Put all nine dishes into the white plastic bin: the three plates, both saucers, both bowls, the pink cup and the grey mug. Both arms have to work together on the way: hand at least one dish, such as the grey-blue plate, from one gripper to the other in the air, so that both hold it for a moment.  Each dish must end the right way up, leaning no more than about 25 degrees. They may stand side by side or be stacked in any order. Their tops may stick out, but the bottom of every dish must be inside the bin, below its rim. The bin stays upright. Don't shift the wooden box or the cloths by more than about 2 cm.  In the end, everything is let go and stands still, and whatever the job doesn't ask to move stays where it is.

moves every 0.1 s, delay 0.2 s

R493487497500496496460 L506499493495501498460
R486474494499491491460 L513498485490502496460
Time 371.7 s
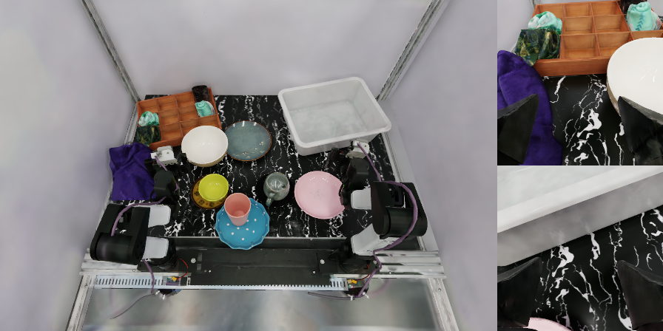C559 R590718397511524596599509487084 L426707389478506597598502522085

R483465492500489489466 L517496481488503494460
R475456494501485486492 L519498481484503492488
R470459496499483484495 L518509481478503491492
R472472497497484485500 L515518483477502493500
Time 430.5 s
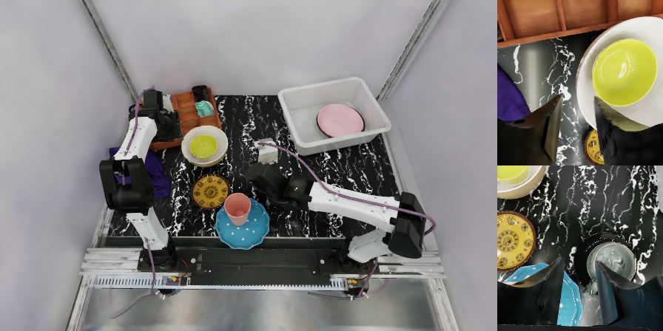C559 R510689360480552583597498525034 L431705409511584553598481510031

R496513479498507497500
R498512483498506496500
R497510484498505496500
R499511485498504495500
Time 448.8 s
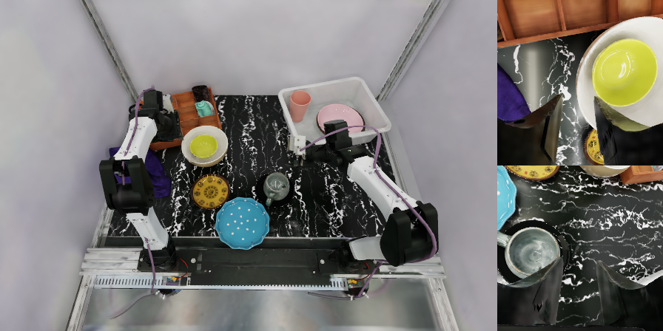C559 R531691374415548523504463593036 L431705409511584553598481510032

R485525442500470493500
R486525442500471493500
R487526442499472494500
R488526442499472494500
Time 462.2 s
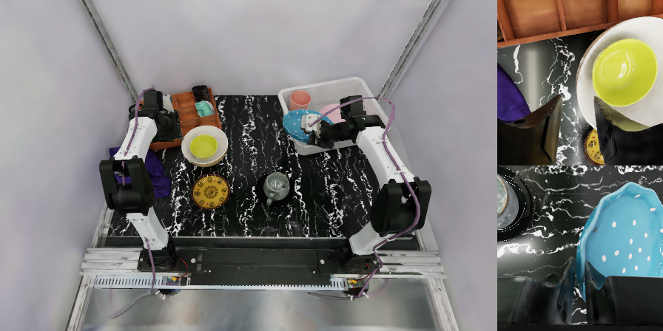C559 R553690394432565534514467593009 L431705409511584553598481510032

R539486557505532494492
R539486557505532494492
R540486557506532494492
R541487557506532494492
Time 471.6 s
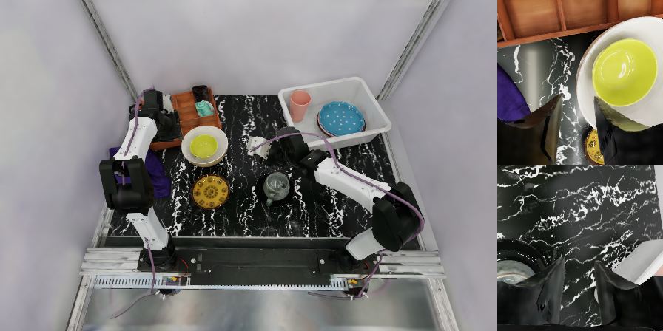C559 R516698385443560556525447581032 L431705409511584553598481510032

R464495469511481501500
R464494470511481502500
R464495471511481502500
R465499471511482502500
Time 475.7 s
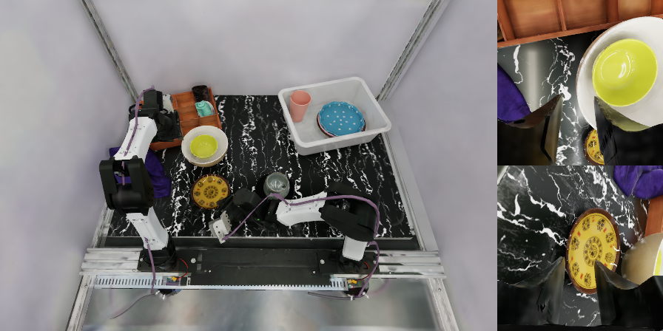C559 R472722343416552516466427560032 L431705409511584553598481510032

R496522504
R496511504
R495507504501501504500
R497514503
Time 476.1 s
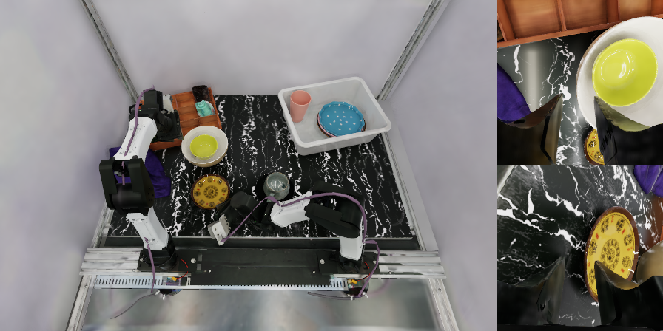C559 R470731344417554516465428560032 L431705409511584553598481510032

R500515503
R501512502
R502512505
R502512508
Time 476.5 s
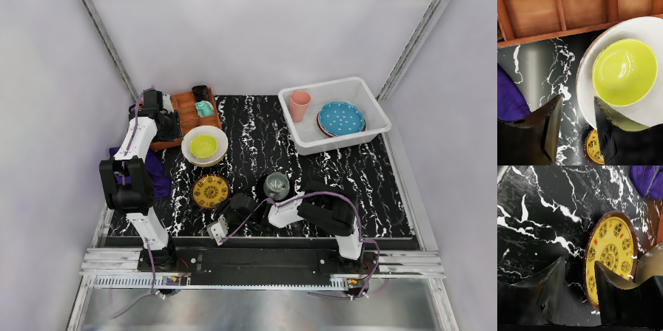C559 R468733345415550516468426559032 L431705409511584553598481510032

R503513508498501497500
R503513507498500496500
R505514509498501496500
R505514510498501496500
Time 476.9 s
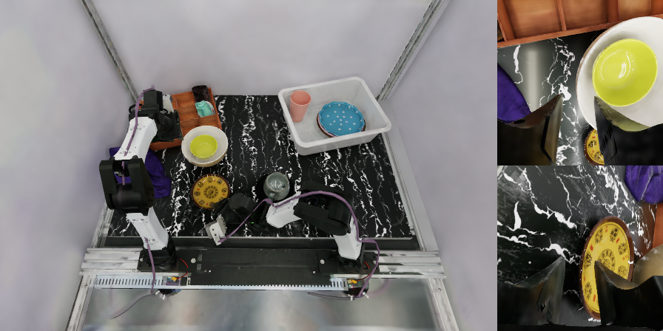C559 R466733345414548516469425558032 L431705409511584553598481510032

R505514511498501495491
R506514512498501495490
R507514510498501495485
R508511507498501496491
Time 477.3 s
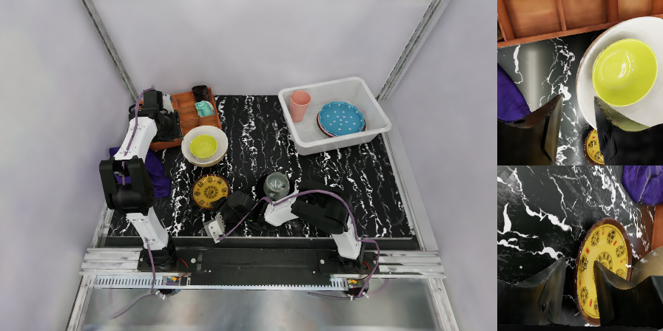C559 R465733347414548516469425558027 L431705409511584553598481510032

R508510504498501496494
R507509503498501496500
R507509504498501496500
R507509504498501496500
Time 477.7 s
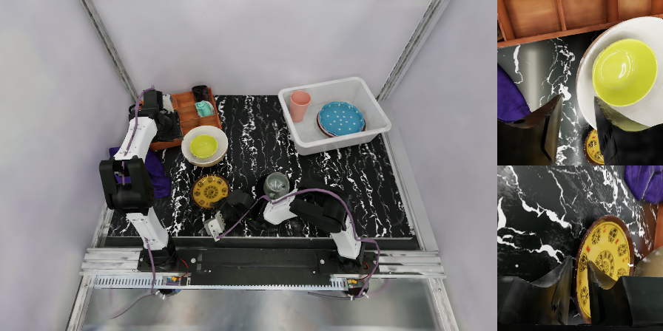C559 R465734348414549515468425559016 L431705409511584553598481510032

R507508504499501497484
R507508502499501497484
R505506501499501498492
R506510498497501496500
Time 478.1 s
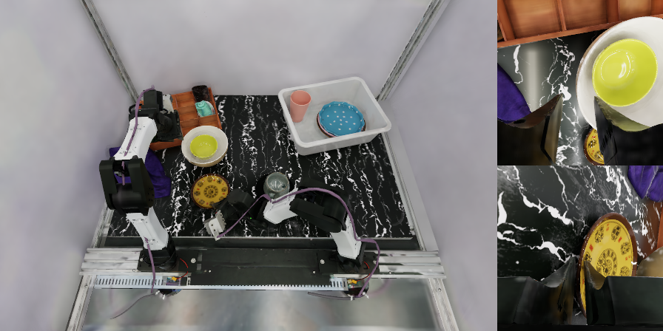C559 R465734349414549515468426559007 L431705409511584553598481510032

R506510497497501496500
R506510498497501496500
R506510498497501496496
R506510498497501496496
R506510498497501496496
R506509498497501497496
R505508498498501497496
R505508498498501497496
R505508498498501497496
R505508498498501497496
R505508498498501497496
R505507498498501497496
R505507498498501497496
R505505498498501497496
R505503498498501497496
R505499494498501497496
R504494490498501498496
R504491487
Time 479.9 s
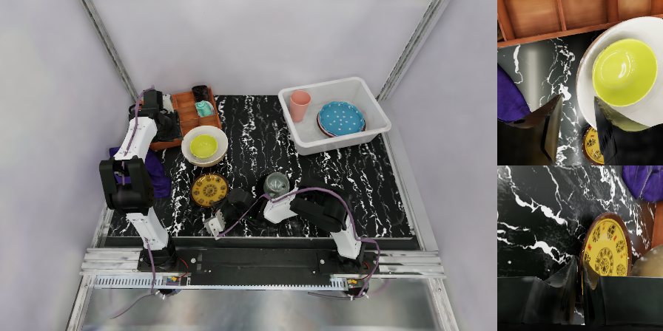C559 R465734350414549516468425558005 L431705409511584553598481510032

R503489486
R501484488
R499478490
R497463492
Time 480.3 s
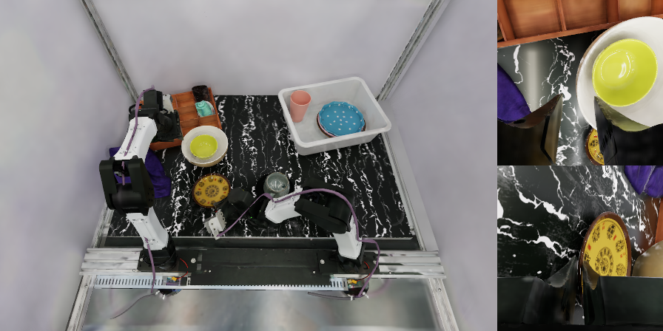C559 R467733348416552517467428561004 L431705409511584553598481510032

R495449493502498503496
R498429493503498505496
R499412494504498507496
R492418496507497510497
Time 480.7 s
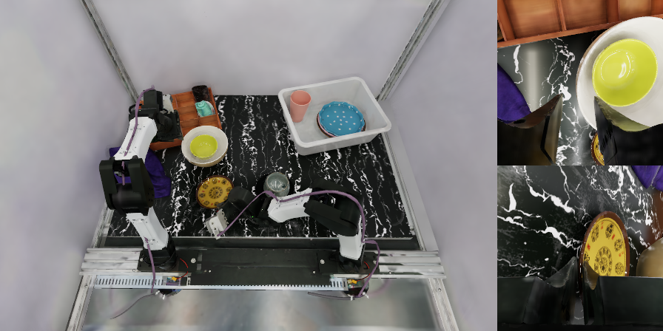C559 R471730347421559516463433564004 L431705409511584553598481510032

R480423501510496515497
R468429507513495520497
R463432509515495523497
R461430510515495525497
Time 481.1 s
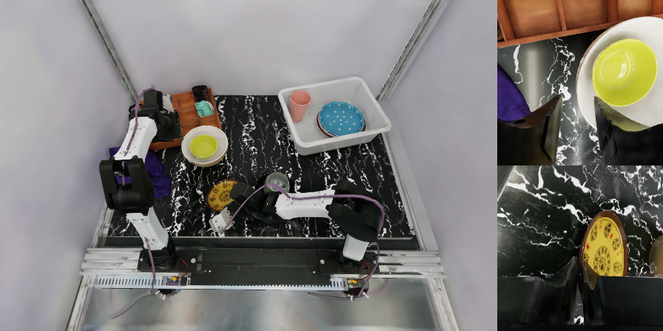C559 R479726343429570512456444570004 L431705409511584553598481510032

R461431510515495525497
R461432510515495525497
R463435510515495524497
R477424510512500521497
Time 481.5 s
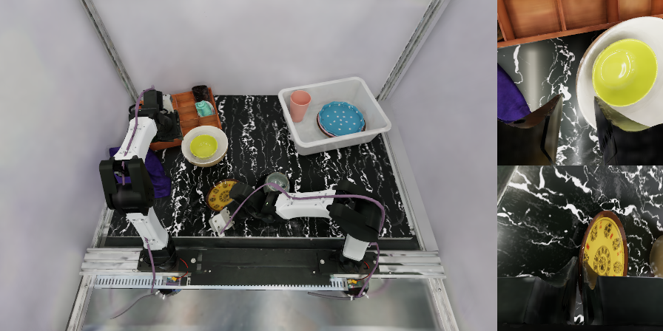C559 R478724343429569512456443570004 L431705409511584553598481510032

R492418509508506518497
R507424514505510514497
R516436518502513511497
R523459525499515508497
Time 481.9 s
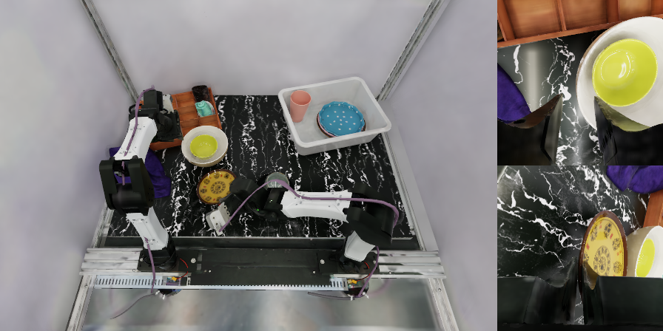C559 R475706343421559515463433564004 L431705409511584553598481510032

R529479531496517504497
R531488536495518503497
R533488540496519504497
R531484539497518506497
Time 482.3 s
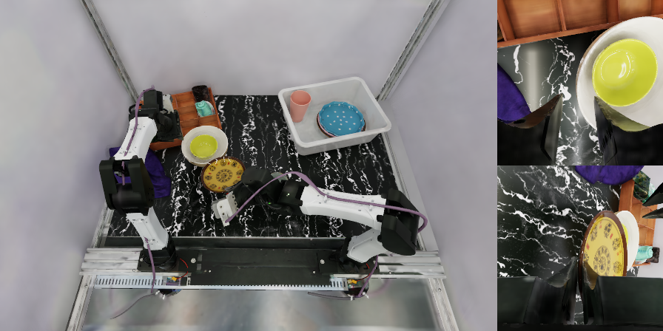C559 R482691346420555523472431567004 L431705409511584553598481510032

R529483539498517507497
R530485540498517507497
R529488541497518507497
R528489540497517507497
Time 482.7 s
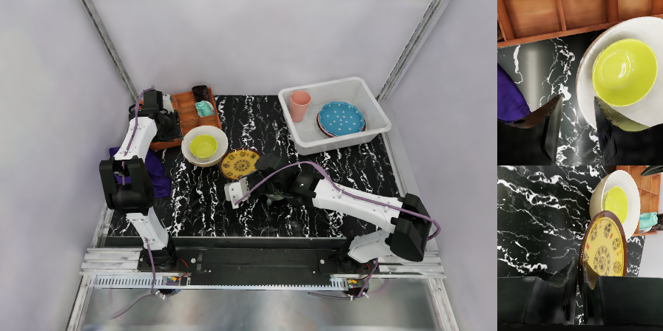C559 R494688355424557532482434573004 L431705409511584553598481510032

R528489540497517507497
R528487541498517507497
R527485540499517508497
R526485541499517509497
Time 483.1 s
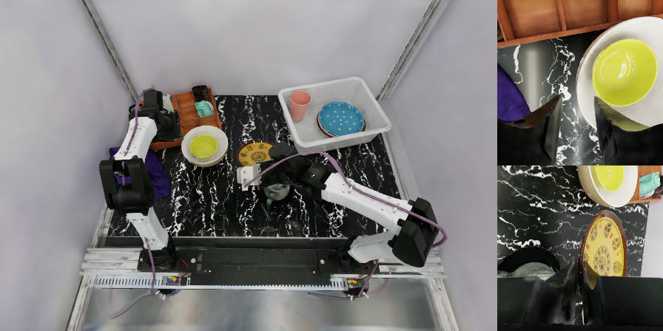C559 R506688364431560542493438578004 L431705409511584553598481510032

R526486541499516509497
R526487541499516508497
R527489542499516508497
R527491543499516508497
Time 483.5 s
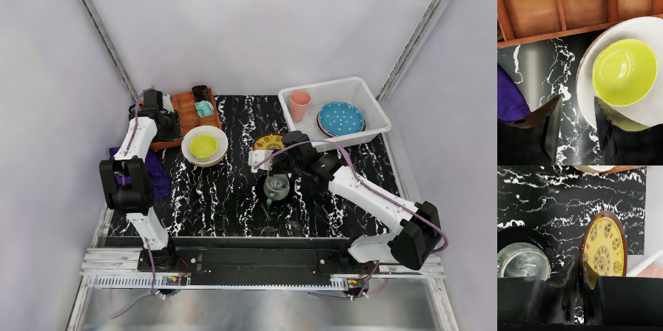C559 R518685373438560550507441580004 L431705409511584553598481510032

R526494543499516507497
R526497544498516507497
R526500546498516506497
R526503546497516506497
